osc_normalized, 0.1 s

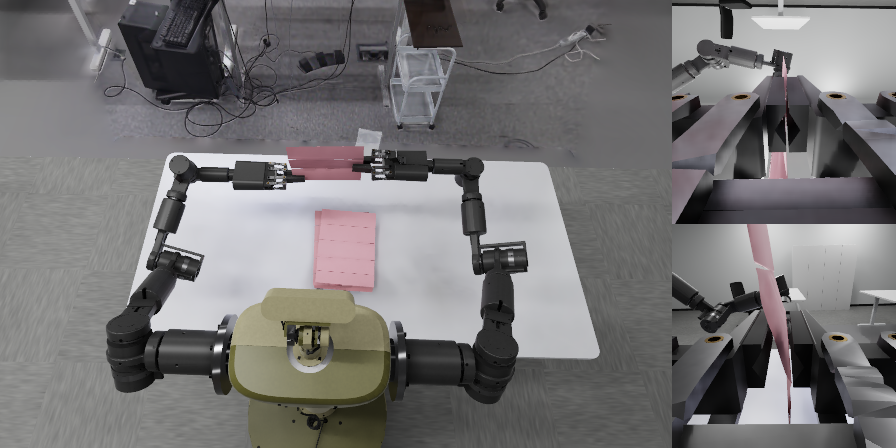R 552 -97 432, -1 100 -1, 100 1 -1, 13. L 552 75 354, 2 -100 0, 100 2 -2, 1. Camera -142 -41 1379, 46 0 -89, 4 -100 2

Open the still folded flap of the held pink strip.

[-0.003, 0.000, -0.003, 0.002, 0.015, -0.005, 1.00, 0.004, 0.002, 0.000, 0.000, 0.000, 0.000, 1.00]
